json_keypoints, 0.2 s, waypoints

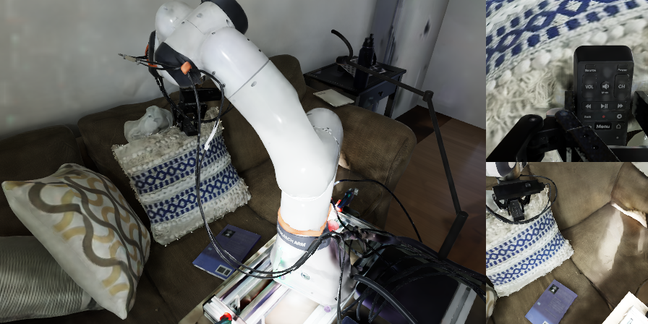R 169 646 522, -12 5 -99, -94 31 13, 54. Camera -522 -296 1158, 60 56 -57, 69 -73 0
{"arm": {"points": [184.0, 640.6, 641.2, 204.2, 634.7, 517.4, 134.4, 657.4, 527.1]}}

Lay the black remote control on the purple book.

{"arm": {"points": [185.3, 637.7, 640.6, 207.3, 634.2, 517.0, 137.6, 657.0, 526.1]}}
